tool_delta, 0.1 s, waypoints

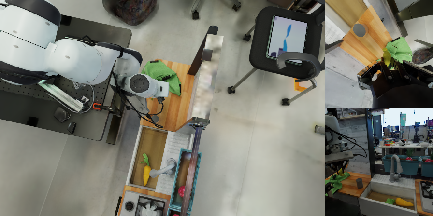R -30 1114 300, 16 97 17, -64 -3 77, 26. Camera 1227, 0 98 19, 100 0 0

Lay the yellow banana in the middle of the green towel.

R468532518501501497474
